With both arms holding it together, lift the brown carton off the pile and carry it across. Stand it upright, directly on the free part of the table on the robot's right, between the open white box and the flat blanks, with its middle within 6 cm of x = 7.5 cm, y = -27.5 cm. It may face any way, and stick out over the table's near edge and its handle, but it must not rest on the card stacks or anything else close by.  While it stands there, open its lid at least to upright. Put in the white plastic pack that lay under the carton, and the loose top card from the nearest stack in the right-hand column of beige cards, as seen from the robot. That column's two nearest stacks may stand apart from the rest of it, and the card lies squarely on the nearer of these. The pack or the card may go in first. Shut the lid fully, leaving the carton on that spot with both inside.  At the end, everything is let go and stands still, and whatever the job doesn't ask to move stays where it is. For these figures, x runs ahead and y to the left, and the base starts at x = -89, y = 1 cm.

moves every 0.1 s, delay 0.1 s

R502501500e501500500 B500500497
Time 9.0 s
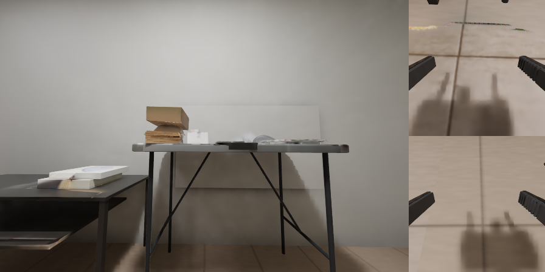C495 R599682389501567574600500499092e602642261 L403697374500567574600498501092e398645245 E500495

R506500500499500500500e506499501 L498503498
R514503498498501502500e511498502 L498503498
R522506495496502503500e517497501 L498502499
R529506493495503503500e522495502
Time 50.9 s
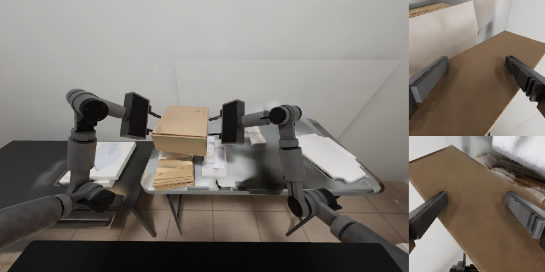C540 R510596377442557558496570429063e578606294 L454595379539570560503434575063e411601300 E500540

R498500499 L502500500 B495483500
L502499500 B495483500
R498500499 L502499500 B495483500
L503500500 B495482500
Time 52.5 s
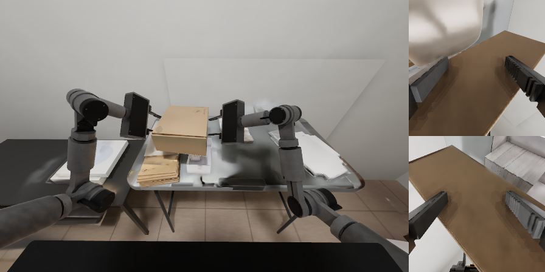C540 R506595383442557559496570429063e574605299 L451594385539570560504433575063e408600306 E500540

L502499500 B494482500
L502500500 B495482500
L502500500 B495483500
L503499499 B495483500
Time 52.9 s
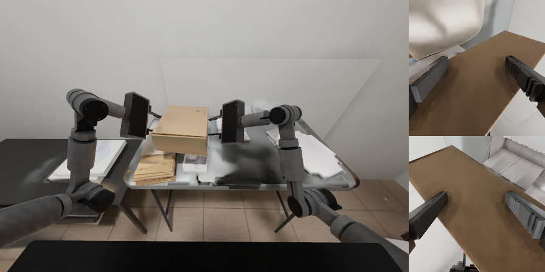C540 R510600377442557558496570429063e579610294 L454599379538570561503434575063e412605300 E500540

L503499499 B495483500
L502500500 B495482500
L502500500 B495482500
L502500500 B494482500
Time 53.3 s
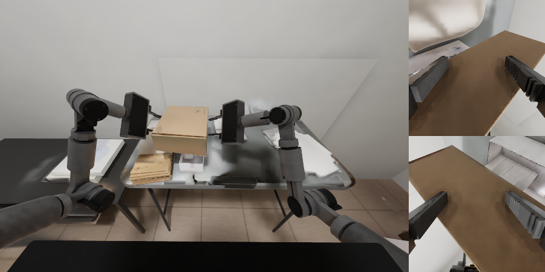C540 R510597381442557559496570429063e578607297 L454596383539570560504434575063e411602305 E500540

L503499500 B494482500
L503499500 B494483500
L502500500 B495483500
L502500499 B495483500
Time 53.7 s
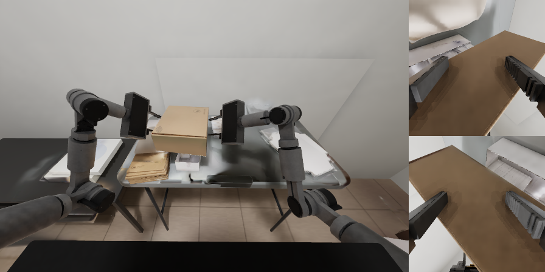C540 R508598378442557559496570429063e576608294 L452597380539570560504434575063e409603302 E500540

L503499499 B495482500
L503499500 B495482500
L502500500 B495482500
L502500500 B495482500
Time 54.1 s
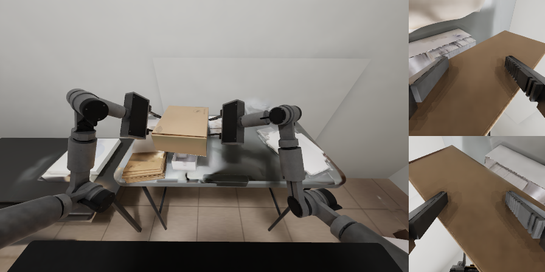C540 R506597380443557560495570429063e573607296 L450596383540570560505434575063e406602305 E500540

L503499500 B495483500
L502499499 B494483500
L502500499 B494483500
L503500500 B494482500
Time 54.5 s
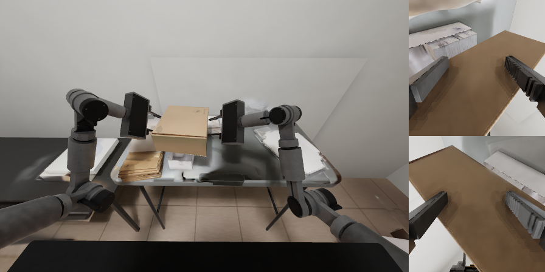C541 R506597378442557559495570429063e574607294 L451596381539570560504434575063e407602302 E500540

L503499500 B495482500
L502499500 B495482500
R498500499 L502500500 B495482500
L502500500 B495482500
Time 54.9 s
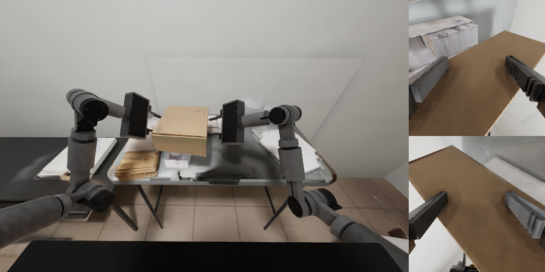C541 R506598381443557560494570429063e572608296 L450597384540570559505434575063e405603306 E500540

R498499499 L502499499 B496487500
R498499499 L503499499 B497492500
R498500499 L503500500
R498500499 L502500500
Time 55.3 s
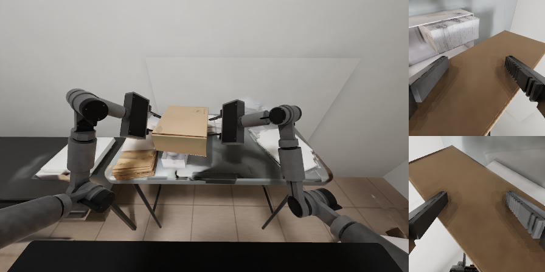C540 R503597382442557559496570429063e571607298 L447596384539570560504433575063e404602305 E500540

R498499499 L502500500
R499499499 L503500500
R504502498500500500500 L508501499
R509504497 L513503499
R512505497500501500500 L516504499
R512505497 L516505499500502499500
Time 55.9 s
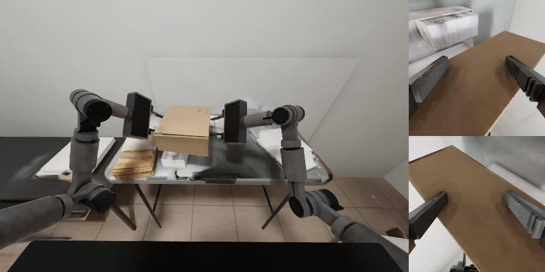C540 R505597381443556560496570429063e572608298 L450596384539569561504433574063e405602305 E500540

R511505497 L516505499
R511505497499500501500e500507494 L516505499
R509503497e498505495 L513504499
R508503497500501501500 L513504499
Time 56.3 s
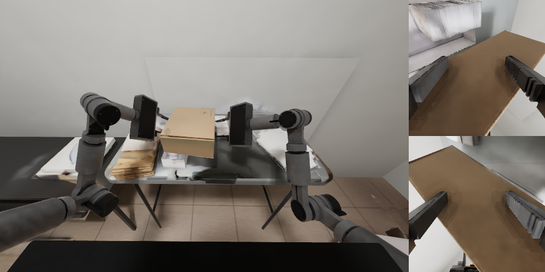C540 R511599380443557560495570429063e574611296 L456599383540569560505433574063e408603304 E500540

R510504497 L514504499500502500500
R512505497 L516504499
R512505497499501500500 L516504499
R512505497 L516505499
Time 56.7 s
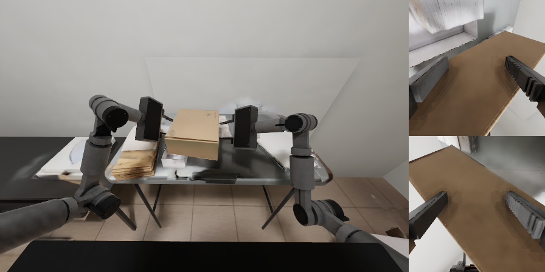C540 R516601380444556561494570429063e576613294 L460600383540570559506433574063e410604304 E500540

R511505497 L516505499499501499500
R509504498 L513503498
R509503498 L513503498
R510504497500501501500 L514504499500501499500
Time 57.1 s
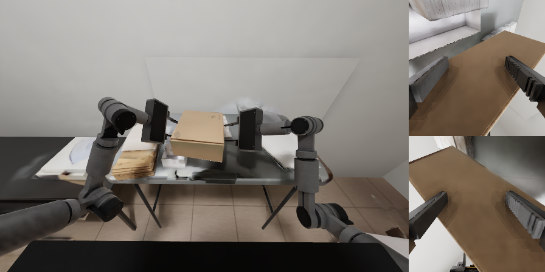C540 R521603379445557561493569428063e579615293 L465602383541570558506434575063e413605303 E500540

R511505497 L515504499
R511505497 L516505499500502499500
R512505497 L516505499
R512505497499501500500 L516504499
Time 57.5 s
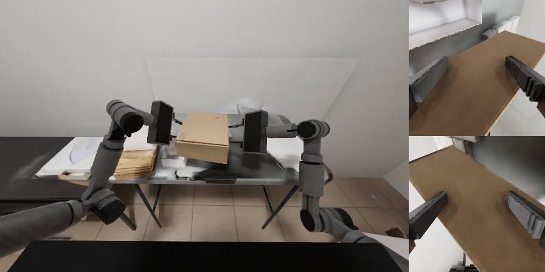C540 R527605378445556562492570429063e582617291 L471604383542570558507434574063e416605302 E500540

R509504498 L513503499
R509504498 L513503499
R510504497 L515504499500501500500
R511505497 L516505499
